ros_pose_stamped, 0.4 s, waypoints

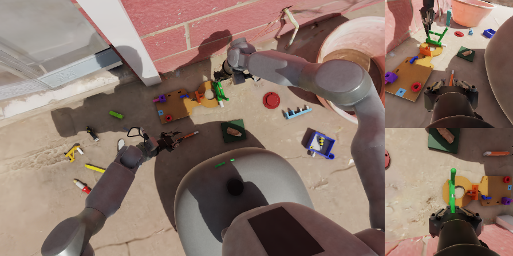R 542 -98 57, 1 20 -98, 2 98 20, 12. L 352 137 59, 10 -69 -71, -95 -29 15, 24. Camera 312 99 1142, 5 -2 -100, -32 -95 0
right_pose: {position: {x: 0.5415, y: -0.0980, z: 0.0567}, orientation: {x: 0.011, y: 0.995, z: 0.101, w: 0.005}}
right_gripper: {position: 0.0120}
left_pose: {position: {x: 0.3520, y: 0.1369, z: 0.0594}, orientation: {x: 0.759, y: -0.530, z: 0.258, w: 0.278}}
left_gripper: {position: 0.0237}

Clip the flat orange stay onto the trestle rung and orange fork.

right_pose: {position: {x: 0.5412, y: -0.0980, z: 0.0569}, orientation: {x: 0.011, y: 0.995, z: 0.101, w: 0.006}}
right_gripper: {position: 0.0000}
left_pose: {position: {x: 0.3386, y: 0.1806, z: 0.0573}, orientation: {x: 0.675, y: -0.635, z: 0.273, w: 0.256}}
left_gripper: {position: 0.0238}
